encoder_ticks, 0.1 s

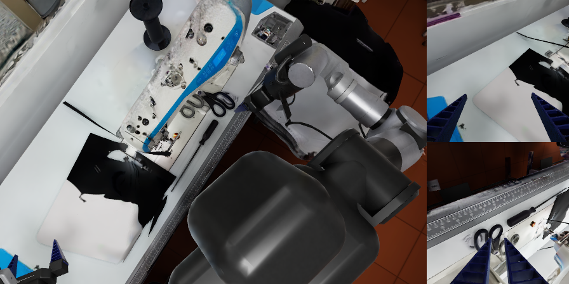R joints 8 -43 -5 -113 -74 74 90, 279 -240 62, 17 53 -83, -14 84 52, 23. L joints 22 41 40 -116 86 64 127, 339 414 202, 74 -33 -58, -37 -93 5, 103. Camera 137 -3 1114, 11 -10 -99, -68 -74 0
2135,1562,1989,763,1203,2895,3075,23,2293,2511,2502,728,3030,2781,3496,103

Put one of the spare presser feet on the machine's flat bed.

2114,1563,1979,797,1226,2893,3085,23,2293,2511,2502,728,3030,2781,3496,103
